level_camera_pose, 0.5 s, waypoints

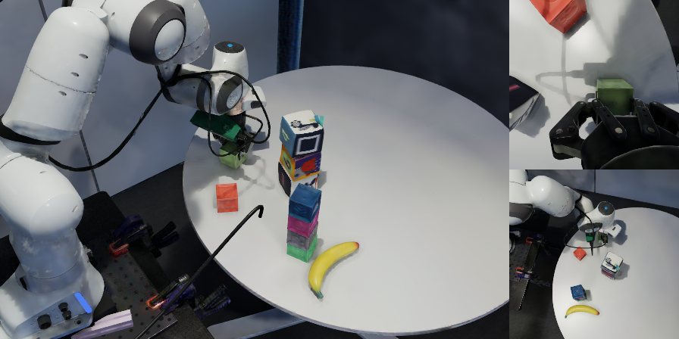R -59 1033 1087, 0 100 0, -84 0 54, 48. Camera 1064, 0 71 70, 100 0 0
R485758522500600500416500554048

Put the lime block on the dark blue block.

R483740501500600500415500553008
